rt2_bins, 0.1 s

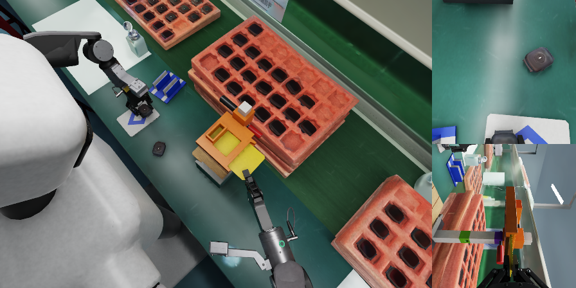R 289 -141 258, 40 92 0, -1 0 100, 3. L 233 307 21, 5 -45 -89, -99 -13 0, 41. Camera 142 -195 851, 23 26 -94, 75 -66 0

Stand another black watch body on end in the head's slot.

0 128 128 128 128 128 128 255 128 128 129 128 128 128 255
